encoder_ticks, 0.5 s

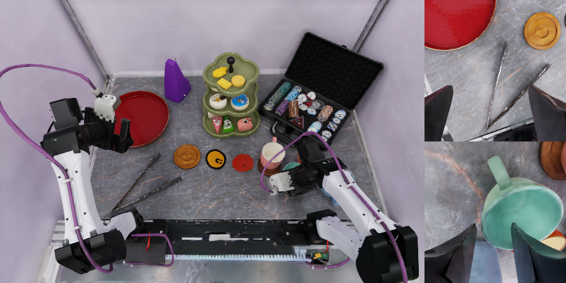R joints 13 56 33 -54 -9 -92, 174 -273 60, 17 19 -97, 94 26 21, 41. L joints 20 61 75 -67 26 30, 241 329 271, 66 -24 -71, -34 -94 0, 86. Camera -163 5 954, 49 4 -87, 2 -100 -3
2201,2687,2421,1430,1951,1006,41,2270,2742,2907,1288,2348,2394,86

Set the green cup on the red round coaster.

2208,2696,2402,1436,1953,1020,0,2270,2742,2907,1288,2348,2394,87
